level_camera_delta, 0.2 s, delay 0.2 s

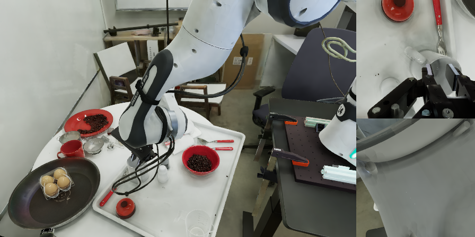R -154 588 533, -31 95 2, -77 -27 57, 22. Camera 731, 0 59 80, 100 0 0

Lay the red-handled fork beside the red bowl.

R436520461506484503501
